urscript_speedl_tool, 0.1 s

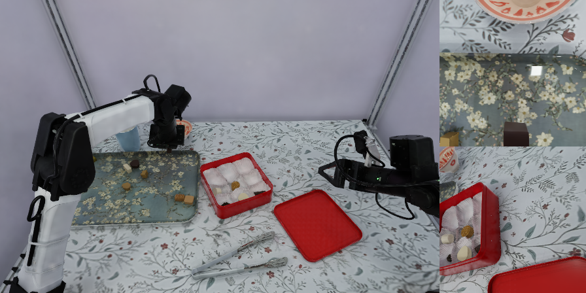R 287 507 468, -51 52 69, 84 48 26, 92. L -179 555 646, -12 90 43, 99 11 4, 15. Camera 667, -2 66 75, 100 3 0

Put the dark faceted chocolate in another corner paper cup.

speedl(in_tool([0.000, 0.000, 0.000, 0.00, 0.00, 0.00]), a=5) # right
rq_move(0) # right
speedl(in_tool([-0.013, 0.135, -0.032, -0.25, -0.01, 0.87]), a=5) # left
rq_move(217) # left
